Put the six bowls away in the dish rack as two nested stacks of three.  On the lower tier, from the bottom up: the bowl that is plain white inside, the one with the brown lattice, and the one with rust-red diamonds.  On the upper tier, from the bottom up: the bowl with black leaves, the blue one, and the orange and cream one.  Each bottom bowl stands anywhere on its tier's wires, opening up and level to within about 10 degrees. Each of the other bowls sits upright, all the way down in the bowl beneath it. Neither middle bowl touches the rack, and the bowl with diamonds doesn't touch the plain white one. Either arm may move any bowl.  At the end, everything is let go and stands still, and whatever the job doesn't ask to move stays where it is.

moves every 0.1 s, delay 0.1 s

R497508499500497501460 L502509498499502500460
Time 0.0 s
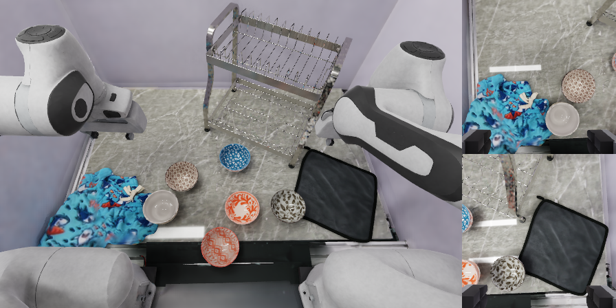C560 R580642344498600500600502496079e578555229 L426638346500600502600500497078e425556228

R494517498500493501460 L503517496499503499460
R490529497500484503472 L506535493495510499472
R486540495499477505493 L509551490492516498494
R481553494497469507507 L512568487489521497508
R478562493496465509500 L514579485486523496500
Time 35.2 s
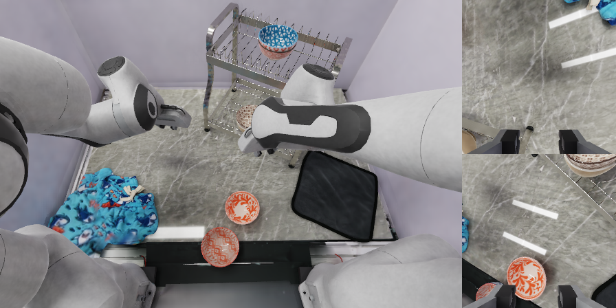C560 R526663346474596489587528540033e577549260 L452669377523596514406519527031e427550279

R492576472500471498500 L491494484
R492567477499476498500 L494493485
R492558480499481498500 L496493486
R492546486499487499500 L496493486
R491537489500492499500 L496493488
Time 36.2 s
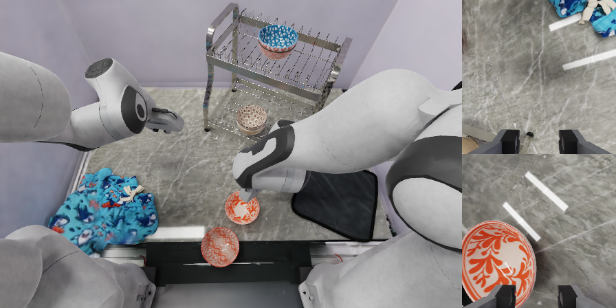C560 R526697333482596480568527569033e563553284 L448667372525596513407521529031e423549274

R491499502 L501503503
R492499502 L501503503
R494499502 L501503503
R497500502 L501503503
L501503503
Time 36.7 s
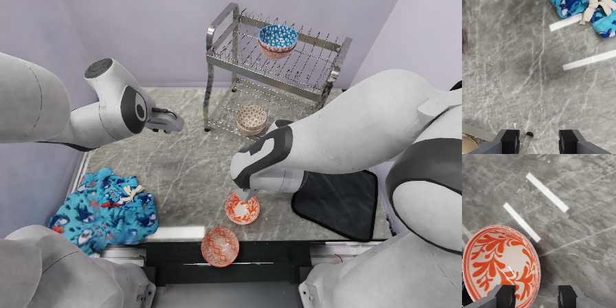C560 R524696333481596481567527570033e563553284 L448667372525596513406521529031e423549274

L501503503
L501502503
L500502503
L500501504
L500500504
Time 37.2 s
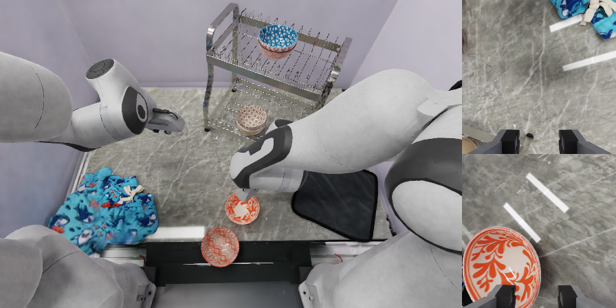C560 R524696333481596481567527570033e563553284 L449668372525596512406521528031e423549274

L500499504
L500499502
hold
hold
hold
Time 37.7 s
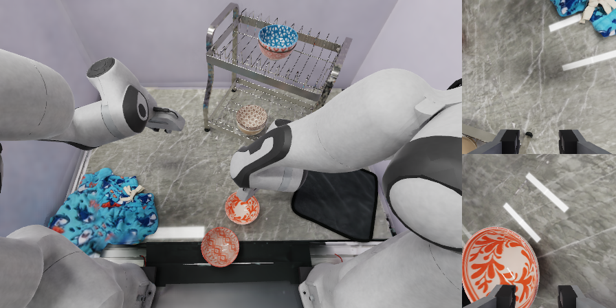C560 R524696333481596481567527569033e562553284 L449668373525596512406520528031e424549275

R498507498
R497513497
R497518497
R497518498
R497517499
R496514499
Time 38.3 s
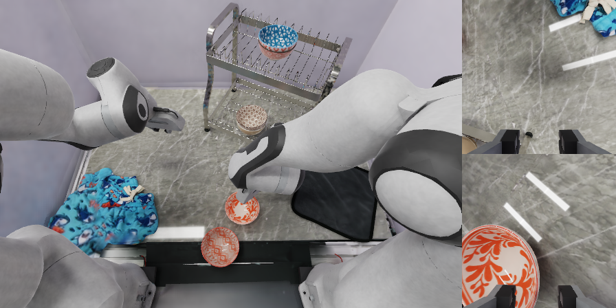C560 R524700332481596480568528568033e560554287 L449668373525596512406520528031e424549275

R496512499
R496511499
R496511499
R497508500
R498506500
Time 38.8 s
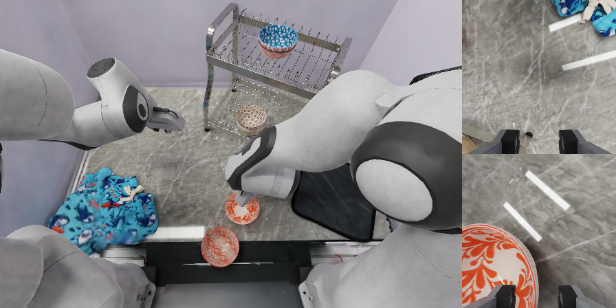C560 R523704331481596479568528568033e557557291 L449668373525596512406520528031e424549275

R498504500
R498503501
R498501501
R499501501
hold
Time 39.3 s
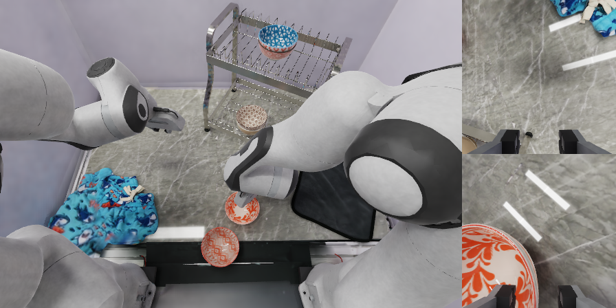C560 R522706331482596479568528568033e556557293 L449668373525596512406520528031e424549275

hold
hold
hold
hold
R502500500500500500467
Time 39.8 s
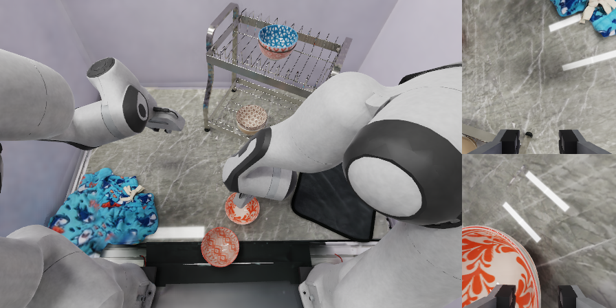C560 R522706331482596481567527569033e556558293 L449668373525596512406520528031e424549275

R502500500500500500467
R502499500500500500484
R501499500500500500495
R501499500500500500495
R501499500500500500495
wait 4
R501493500
R501487499
R501477499
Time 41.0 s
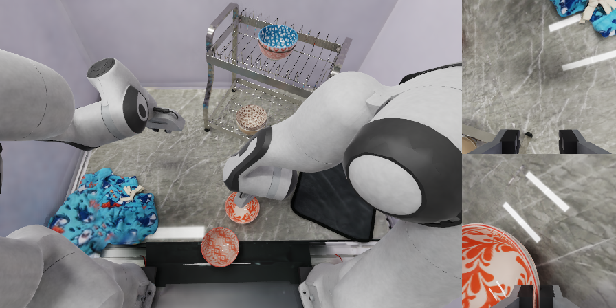C560 R522706332481596481567527569005e557557292 L449668373524596512406520528031e424549275

R501467499
R503454499499502500495
R504444499499504500495
R505452497499504500495
R507450498499507500495
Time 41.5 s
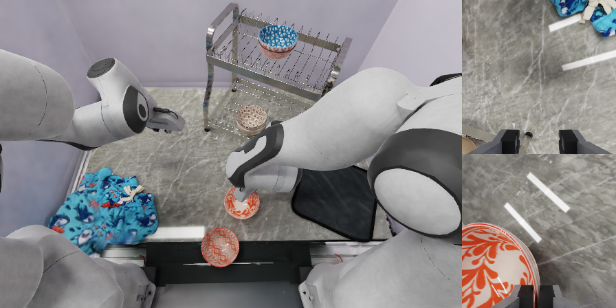C560 R521697334481596480567528569005e561554286 L449668373525596512406520528031e424549275

R510450499499509500495
R510458499499509499495
R511455502499511500495
R512453504499513500495
R510460503499511499495
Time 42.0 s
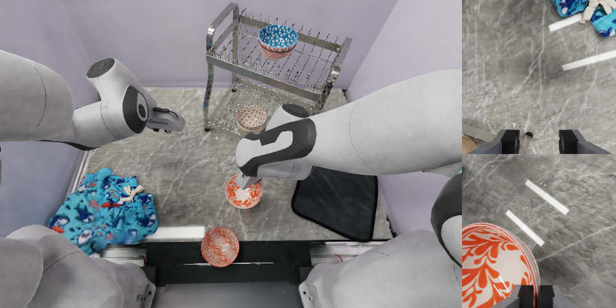C560 R523683337477595482573530562005e570550273 L449667373525596513406520528031e423549275

R511456505499512499495
R511454507499513499495
R509460506499511499495
R509456510499512499495
R509453512499513498495
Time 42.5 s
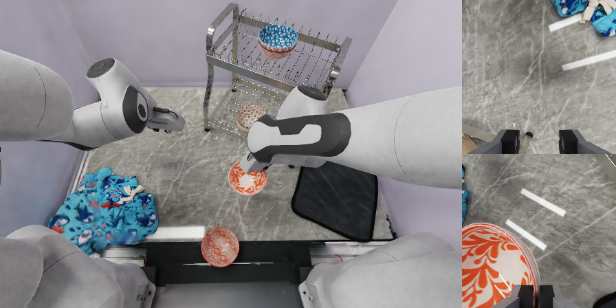C560 R527670341473595485580531551005e576549263 L449667373525596513406520528031e423549275

R508459511499511498495
R508456512499512498495 L500501500
R509454513499513498495 L501501500
R508460510499512498495
R508456511499512498495 L506503496499501500500
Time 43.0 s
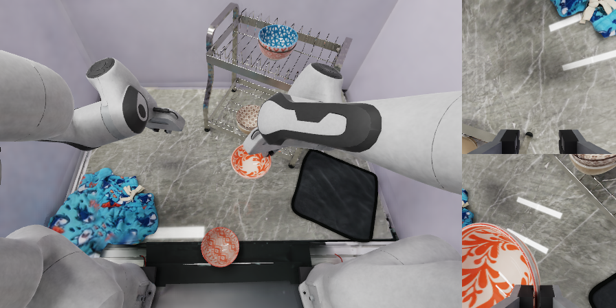C560 R529658346471595488587531539005e579549256 L449667373525596512406520528031e423549275

R509453512499514498495 L510504493499502501500
R508459510499512498495 L511504493
R509456512499513498495 L514506490498506501500
R510454512499514498495 L517507487498510500500
R509460510499512497495 L515506488498510500500
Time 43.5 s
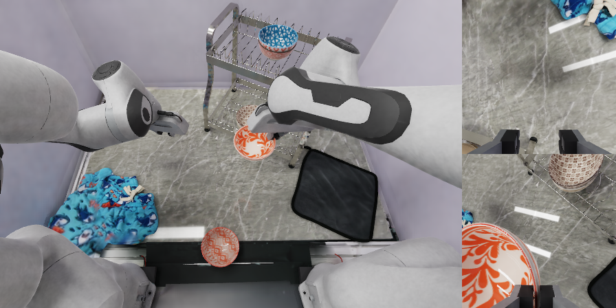C560 R532645352469595493591532526005e581549251 L452669370524596510407520531031e424549274

R509457512499513497495 L518507485497515500500
R509455514499514497495 L519508482496519501500
R508461511498513497495 L516507485496518501500
R509458514499513498495 L518508483495520501500
R510456516499515498495 L520510480495522502500
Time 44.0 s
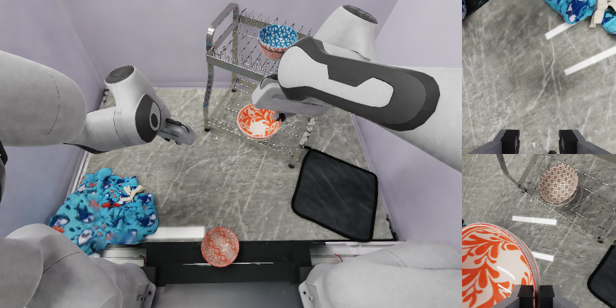C560 R534632359468595497594532513005e580550249 L458671364524597504413520545031e425549274

R509462513499513497495 L517509483495520501500
R510460516498514497495 L518510482495521502500
R510459518498515497495 L519512480495523503500
R508464516498513497495 L516511484496520502500
R508464521498514497495 L518513482496522503500
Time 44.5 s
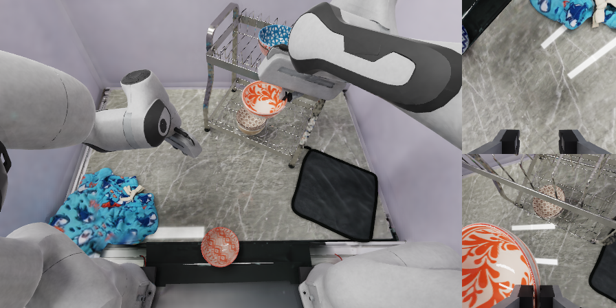C560 R537620365468595502595532498005e580550249 L465673357521598494425520563031e426549274

R509464526498516497495 L519514481495524503500
R507470524497514497495 L516513484496520503500
R507471529497514497495 L517515483496521504500
R508471534497516497495 L518516481495523504500
R506475530497514497495 L515515484495520503500
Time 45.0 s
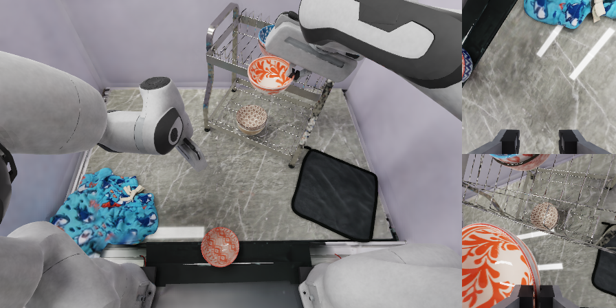C560 R540609373468595508593533483005e579549252 L471676349514598487441519579031e428549274

R507476534497515497495 L517516483495522504500
R507476538497516497495 L518517481496524504500
R506480533497514497495 L516515484496520504500
R507483537497515497495 L518516482496522504500
R507485541497517497495 L518516480495524505500
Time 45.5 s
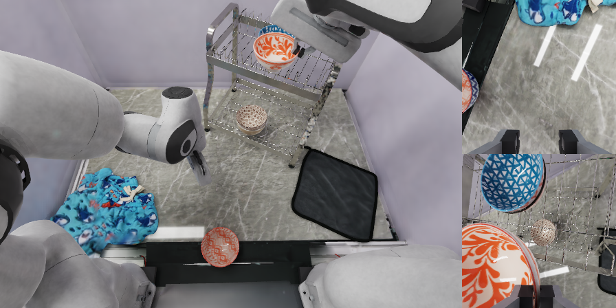C560 R542602385470594512589533468005e577549260 L477679342506598482461519590031e431549275

R505488534497514497495 L515514484495520504500
R505490538498514497495 L517515481495522504500
R505492541498515497495 L519516479496525505500
R506493543498514497495 L522518476496528506500
R506494545499512498495 L524519473495529506500
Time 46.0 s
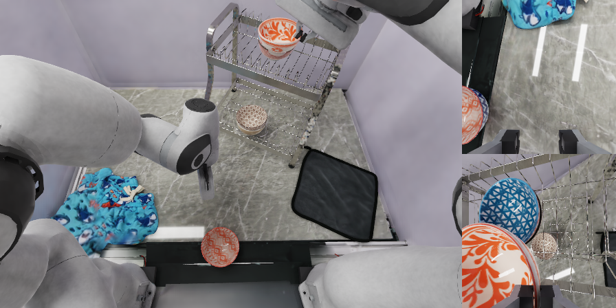C560 R545601398472595515583532454005e576549271 L483682333495598480485519597031e434550275

R505498542499509498495 L525520472495530507500
R505502539500507497495 L524520473495530507500
R504506532500505497495 L525519474496530508500
R503509526500504497495 L525519475496530508500
R502511519500504497495 L526519475496530509500
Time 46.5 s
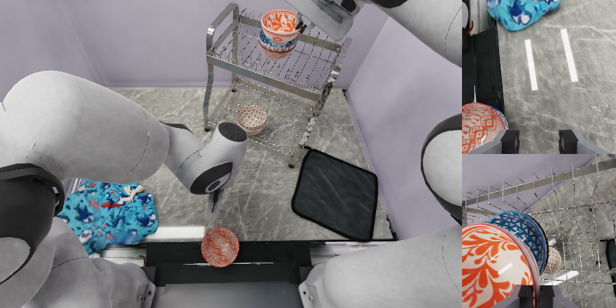C560 R548604411472595516580532449005e575551283 L491687321481597484518519597031e440551276

R501511514500503497495 L526519475496530509500
R501510510500503497495 L527519476497529509500
R500509507500502497495 L527519476497529509500
R500504504501502497495 L525518478498527508500
R500500502501502497495 L523517480498524508500
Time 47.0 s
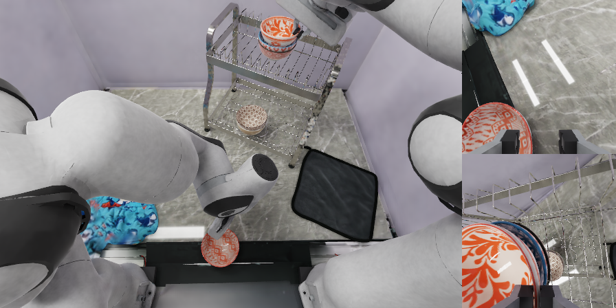C560 R548611415473595515579531447005e575553288 L498691310468595495549521585031e447552276

R500496501501502497495 L517514488497517506500
R500495499501501497495 L515513491497512506500
R500495499501501497495 L513511493497510505500
R500495499501501497495 L512511494498509505500
R499495499 L512511494498508505500
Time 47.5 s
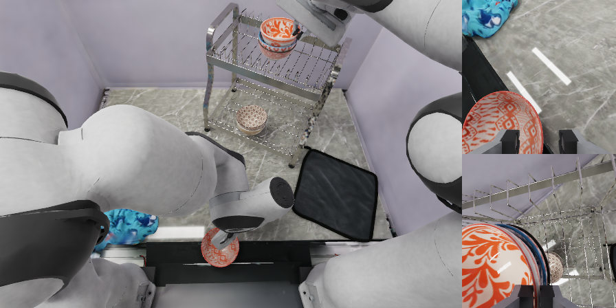C560 R549612416474595516579531447005e575553288 L503694304464593503563522575031e452554276

R498495499 L511510494497506504500
R497495498 L511510494497504504500
R498495498 L511510494497503504500
R499496499 L511511494498503504500
R501498499 L510510495498503504500
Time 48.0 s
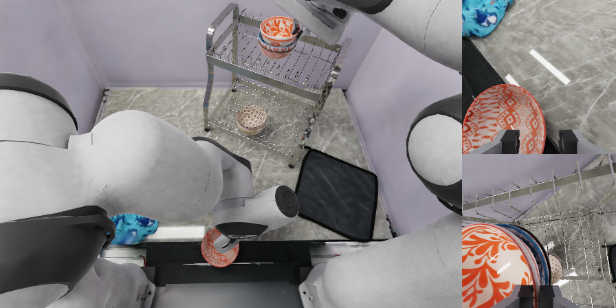C560 R548611416475596517579530447005e575553288 L505695302464593505566522571031e453554276

L509510497498502504500
L507509499498501504500
L507508500498501504500
L506508501498500504500
L506508501498501504500
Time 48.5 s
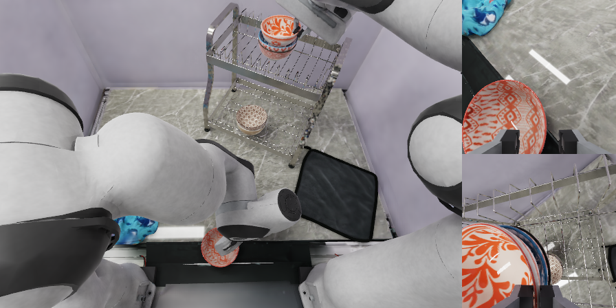C560 R548610416476595517579530446005e575553287 L506695301463593505567523570031e455555276

L506508500498501503500
L505506500
L502504500
hold
L499498501
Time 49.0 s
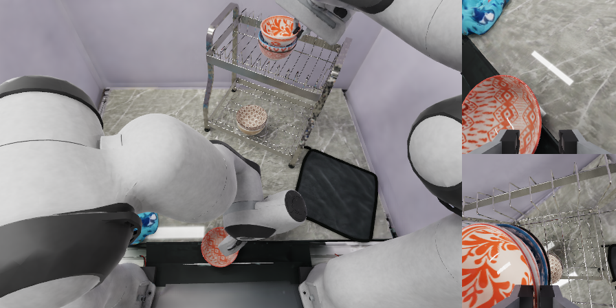C560 R548610415476596517579530446005e575553287 L508698300460592504567526570031e458557278

L498496501
L498496501
L498496500
L499496499
L499496499
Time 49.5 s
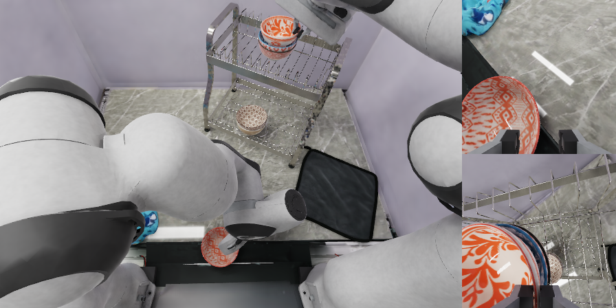C560 R548610415476596517579529446005e575553287 L508698301460592504567527569031e459557278

L499496499
L499496499
L498497499
L497498498
L497500498
L497501498
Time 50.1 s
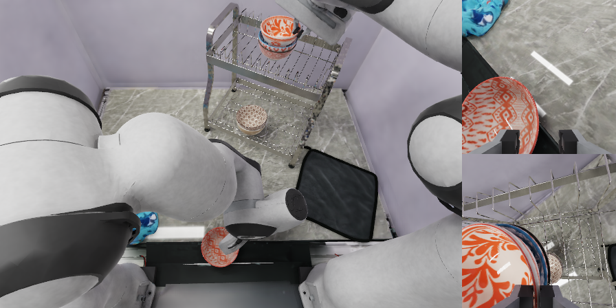C560 R548610415476596517579529446005e575553287 L508697301460592504567526569031e458557278

L498501498
hold
hold
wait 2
R500508501501500502495 L497510501
R501515501502500503495 L493519502
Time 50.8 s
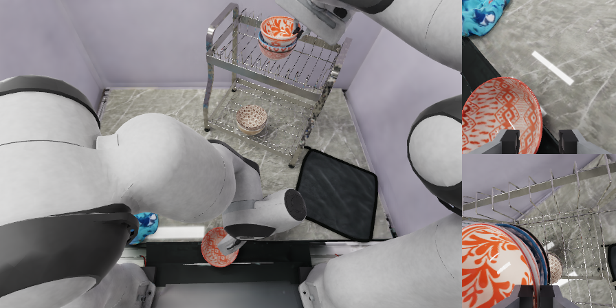C560 R548610415476596516579529446005e575553287 L507697301460592504567527569031e458557278

R501519501502500504495 L491526502
R501520501503500505495 L490530503
R500514500503499505495 L494527503
R501509500502499504495 L498523504
R501507499502499503495 L502517504
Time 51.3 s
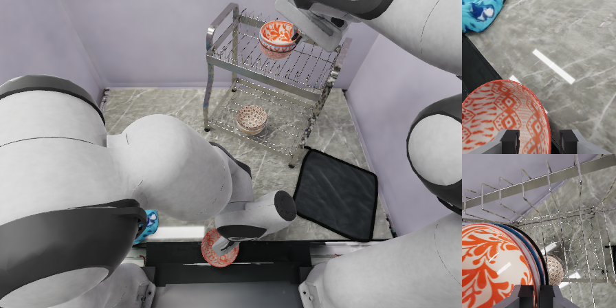C560 R548615416474595518578531446005e575553288 L503702300461592502567527570031e459557279

R501507499502499503495 L504513504
R501507499501499503495 L504511504
R501507498 L504511504
R501506498 L504511504
R501505497 L504510503
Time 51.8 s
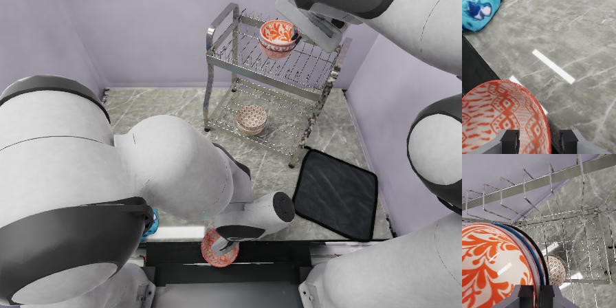C560 R548616416472594519578534447005e575553288 L503703300461592503568527569031e460558280

R502503497500500500528 L504508503
R502501496500500500528 L504505503
R502499496500500500524 L504502502501499500468
R502494497 L502500502501499500468
R501490498 L500488501501499500484
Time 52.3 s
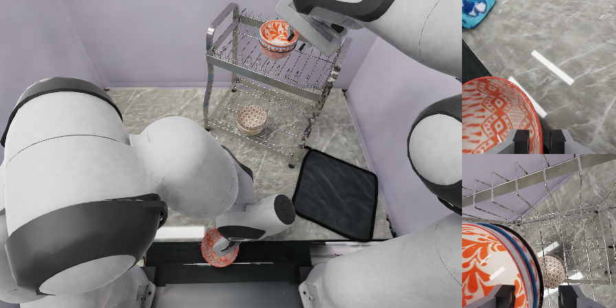C560 R549618415472594518577534447034e575553288 L504706301460592504567526569010e463560281

R501489499 L499478500
R500489499 L499463499500502500500
R500489499 L499449498499505500500
R500489499 L498444496499506501497
R500489499 L499440492498513501497
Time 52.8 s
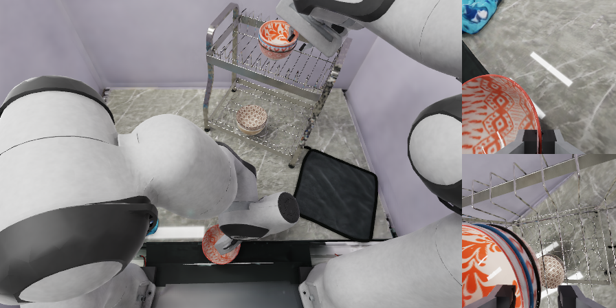C560 R549618415472594518577534446033e575553287 L505701302460592506568525569003e460558279

R500490499 L499440488497520501497
R499493499 L499442485496525501497
R499496499 L498444484496527502497
L496449489497528502497
L495453495497528502497
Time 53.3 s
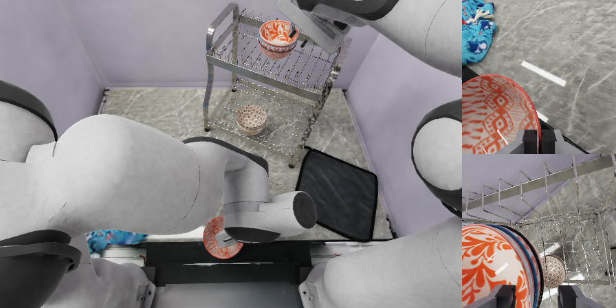C560 R549615415472594520577535447033e575552286 L510683301462591515583527549003e448552271

L494463508498528502497
L493473518499529502497
L493481525499529502497
R499501502 L493486529499530502497
R499500502 L495489532499530501497
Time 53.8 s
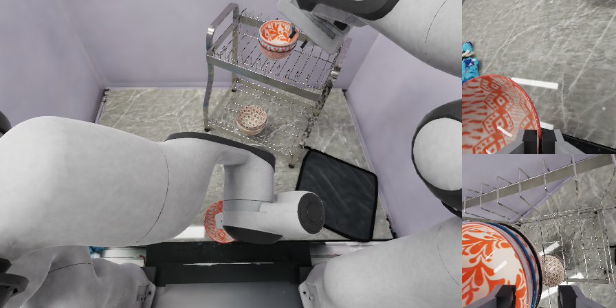C560 R549615415472594519578534447033e575552286 L512674306467591526594529518003e442550267

R500500502 L496489533499530500497
R500500502 L497490534499529500497
R500500502 L497490535499529501497
R500500502 L498490537499530501497
R499501502 L499491539499530501497
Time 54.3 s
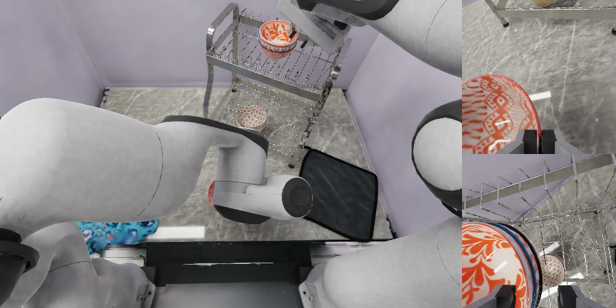C560 R549615415472594519578534447033e575552286 L515672321479591537594529483003e441550270

R501495501 L500493541499530501497
R503489499 L501495543499529501497
R503490499 L501497531499521502497
R505488496 L504497533499520502497
R506488492 L508496537499521502497
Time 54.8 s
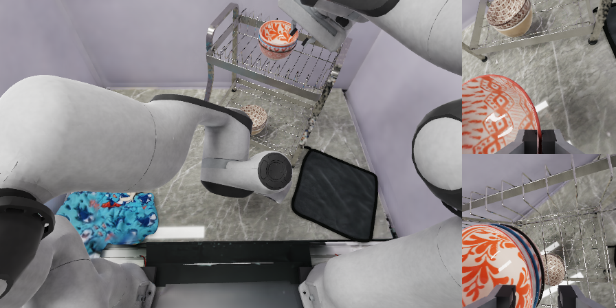C560 R550613415471594519578534447033e575552286 L515671336492591541584528454003e441550273

R505489490 L509495534500520501497
R506490483 L508495540500519501497
R507490477500499499500 L509496543500520501497
R508492473 L510496545500520501497
R511493463499497498500 L511497548504520500497
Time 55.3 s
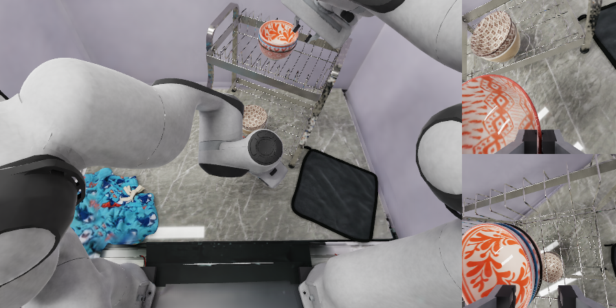C560 R551609413471594518578534447033e576551284 L518671349501591541571528436003e444552279

R513494454499495496500 L512497549506520498497
R514496454499494496500 L511498543507518498497
R515495450499493495500 L512498544508518498497
R517495447499493494500 L513497546510518498497
R519496446499493493500 L514496546510517498497
